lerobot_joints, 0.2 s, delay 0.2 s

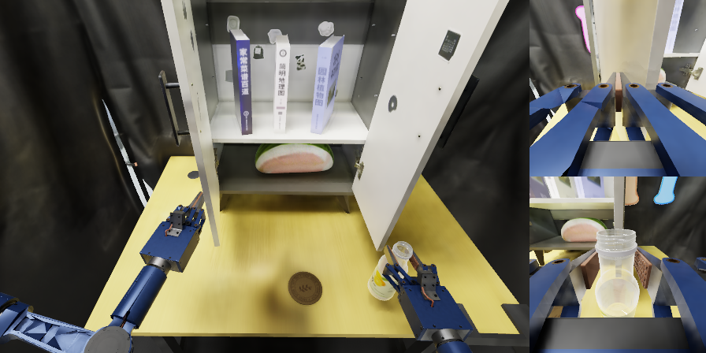R joints -72 53 -133 -65 105 104, 358 -307 225, 99 -2 -14, -2 -100 1, 39. L joints 51 59 -114 55 88 -112, 462 160 295, 97 -22 0, -22 -97 -1, 0. Torso joints 78. Base. Camera 20 1 730, 77 0 -64, 0 -100 0
{"right_j1.pos": -72.2, "right_j2.pos": 52.7, "right_j3.pos": -132.8, "right_j4.pos": -64.9, "right_j5.pos": 105.5, "right_j6.pos": 103.9, "right_grip.pos": 52, "left_j1.pos": 51.5, "left_j2.pos": 59.3, "left_j3.pos": -114.1, "left_j4.pos": 55.0, "left_j5.pos": 88.1, "left_j6.pos": -111.8, "left_grip.pos": 0, "t1.pos": 77.5, "forward.pos": 0.0, "left.pos": 0.0, "turn_left.pos": 0.0}

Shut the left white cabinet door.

{"right_j1.pos": -72.1, "right_j2.pos": 52.8, "right_j3.pos": -132.8, "right_j4.pos": -64.9, "right_j5.pos": 105.5, "right_j6.pos": 103.9, "right_grip.pos": 44, "left_j1.pos": 41.1, "left_j2.pos": 75.5, "left_j3.pos": -100.3, "left_j4.pos": 44.5, "left_j5.pos": 88.7, "left_j6.pos": -109.5, "left_grip.pos": 0, "t1.pos": 77.5, "forward.pos": 0.0, "left.pos": 0.0, "turn_left.pos": 0.0}
